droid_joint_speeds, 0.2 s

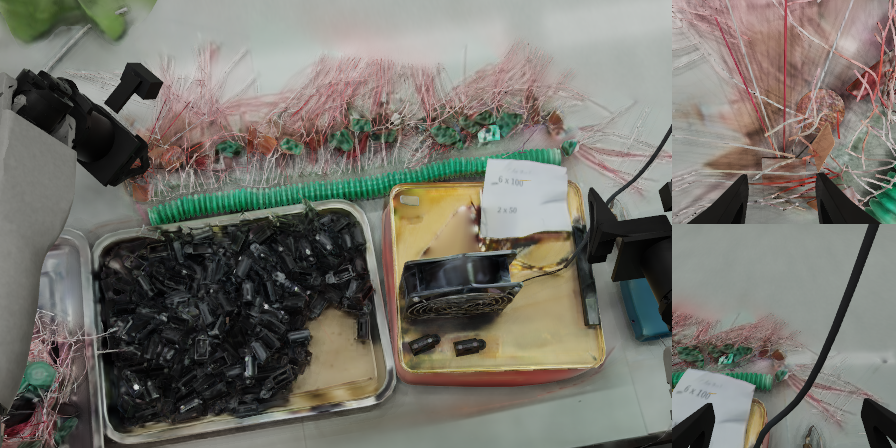R joints 31 -5 -4 126 -5 -27 -1, 441 -265 171, 92 -3 -38, -3 -100 1, 89. L joints 30 37 -36 -68 -10 44 64, 644 296 32, 10 -28 -95, -79 -60 9, 41. Camera 169 112 1022, 33 -6 -94, -17 -98 0

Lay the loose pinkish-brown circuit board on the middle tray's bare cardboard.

[0.00, 0.00, 0.00, 0.00, 0.00, 0.00, 0.00, 0.01, -0.01, -0.03, 0.00, 0.03, 0.00, -0.02, -0.04, 0.53]
